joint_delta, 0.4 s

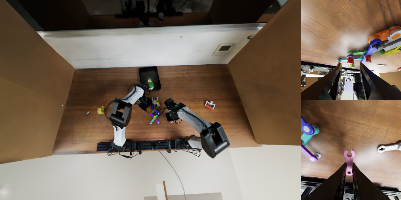R joints 29 86 46 -53 1 19, 195 -138 57, -3 -3 -100, 19 -98 2, 14. L joints -25 121 87 -70 26 -59, 275 39 63, -40 -30 -87, 61 -79 -1, 42. Camera 28 26 910, 37 0 -93, -4 -100 -1

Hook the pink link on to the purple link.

R620442464498495484486 L500500500500500500501
